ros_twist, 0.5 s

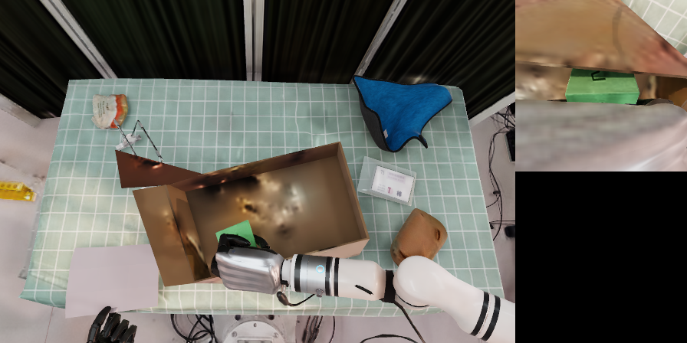R 337 45 207, 39 15 -91, -37 93 0, 60, tips -20 86 133, -31 137 144, -35 81 90, -47 85 70, -64 83 60. L 204 338 44, 95 30 -1, -1 0 -100, 5, tips 28 98 109, 52 108 130, 46 80 79, 61 79 68, 78 78 56. Camera 301 20 844, 28 -1 -96, 3 -100 2

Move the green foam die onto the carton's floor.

right_twist: {linear: {x: 0.101, y: 0.083, z: 0.000}, angular: {x: 0.00, y: 0.01, z: -0.02}}
right_gripper: {position: 0.014}
right_thumb: {thumb_x: 0.000, thumb_y: 0.000, thumb_z: 0.000}
right_index: {index_x: 0.000, index_y: 0.000, index_z: 0.000}
right_middle: {middle_x: 0.000, middle_y: 0.000, middle_z: 0.000}
right_ring: {ring_x: 0.000, ring_y: 0.000, ring_z: 0.000}
right_little: {little_x: 0.000, little_y: 0.000, little_z: 0.000}
left_twist: {linear: {x: 0.079, y: 0.052, z: 0.093}, angular: {x: -0.03, y: -0.05, z: 0.09}}
left_gripper: {position: 0.000}
left_thumb: {thumb_x: 0.000, thumb_y: 0.000, thumb_z: 0.000}
left_index: {index_x: 0.000, index_y: 0.000, index_z: 0.000}
left_middle: {middle_x: 0.000, middle_y: 0.000, middle_z: 0.000}
left_ring: {ring_x: 0.000, ring_y: 0.000, ring_z: 0.000}
left_little: {little_x: 0.000, little_y: 0.000, little_z: 0.000}
